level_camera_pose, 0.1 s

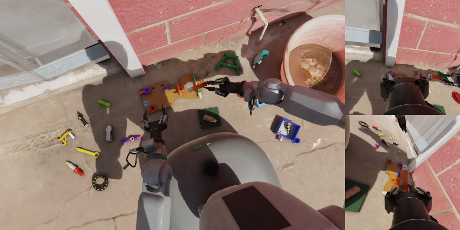R 154 992 198, -82 54 19, -17 -55 81, 21. L -77 893 77, -8 60 80, 94 -21 26, 72. Camera 1142, 0 100 5, 100 0 0
R539748299418554519483445581021 L481723269492560580594479526072

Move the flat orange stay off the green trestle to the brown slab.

R536746299415552512472438574000 L483722270492560580594477527069
